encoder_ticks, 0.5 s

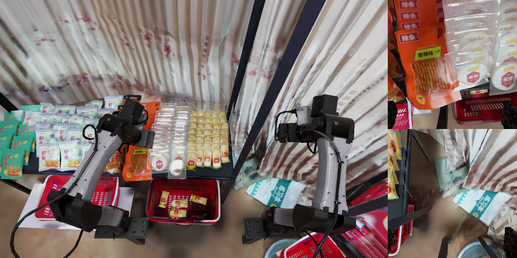R joints -12 77 99 -85 -6 -12, 272 -349 752, 46 2 -89, 1 -100 -1, 94. L joints -17 79 84 -73 -3 -9, 288 231 675, 36 -6 -93, -15 -99 0, 89. Camera -154 32 1415, 56 -2 -83, 0 -100 2
1907,2921,3171,1083,1979,1917,94,1851,2949,3002,1213,2017,1949,89

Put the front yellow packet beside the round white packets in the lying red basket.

1907,2921,3171,1083,1979,1917,94,1681,2996,2919,1336,1932,1785,71
